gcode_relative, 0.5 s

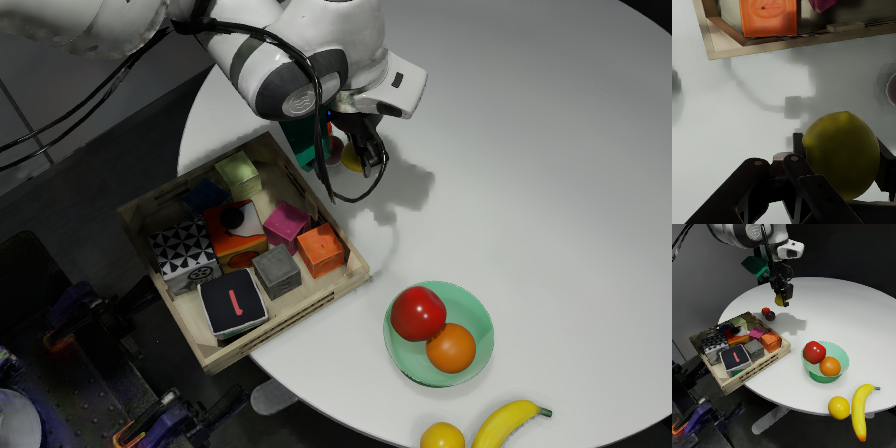R 619 -32 163, 12 -3 -99, 32 95 1, 48. Camera 219 -434 986, 32 37 -87, 75 -66 0

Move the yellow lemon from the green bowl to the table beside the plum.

G91 G1 X31.7 Y32.7 Z-52.5 A0.0 B0.0 C0.0 S8.2
